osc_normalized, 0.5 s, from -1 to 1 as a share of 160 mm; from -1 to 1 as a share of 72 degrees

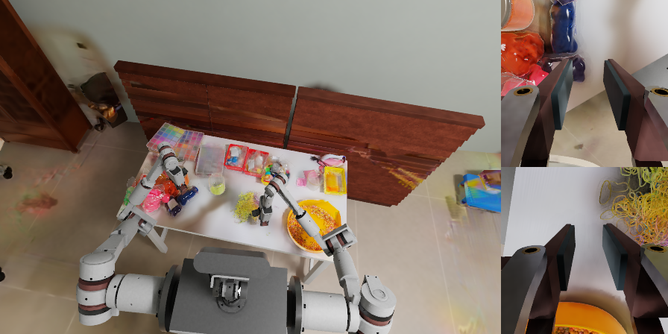R 410 -78 75, 2 5 -100, 97 25 3, 24. L 475 300 198, 0 -1 -100, -65 -76 0, 27. Camera -104 -37 1333, 54 3 -84, 9 -100 3

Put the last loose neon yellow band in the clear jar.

[-0.170, -0.208, -0.124, -0.035, 0.010, 0.085, 0.37, 0.000, 0.000, 0.000, 0.000, 0.000, 0.000, 0.29]
